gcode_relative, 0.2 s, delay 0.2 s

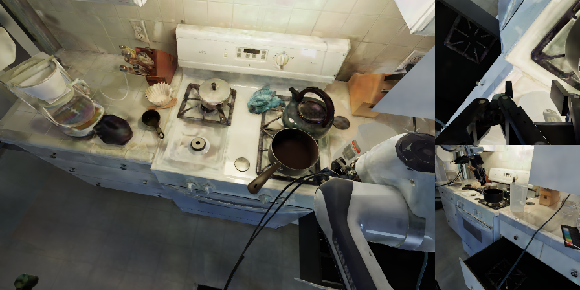R 563 -132 213, 17 -20 -97, 81 59 3, 48. Camera 331 209 804, 46 8 -89, 17 -99 0

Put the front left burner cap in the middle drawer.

G91 G1 X9.0 Y27.0 Z-0.6 A0.0 B0.0 C-5.8 S54.6
